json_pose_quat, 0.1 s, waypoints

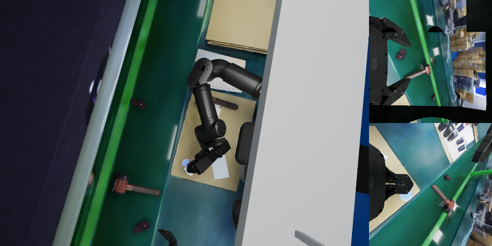R 262 127 136, 37 48 -80, 79 -61 0, 0. L 374 454 242, 75 -31 -59, -37 -93 1, 108. Camera 297 104 1308, 4 -17 -98, -98 -22 0
{"right": {"position": [0.262, 0.127, 0.136], "rotation": [0.139, -0.851, -0.417, -0.288], "gripper": 0.000}, "left": {"position": [0.374, 0.454, 0.242], "rotation": [0.091, 0.875, -0.166, 0.445], "gripper": 0.108}}

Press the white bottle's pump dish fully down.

{"right": {"position": [0.261, 0.125, 0.136], "rotation": [0.137, -0.852, -0.419, -0.281]}}
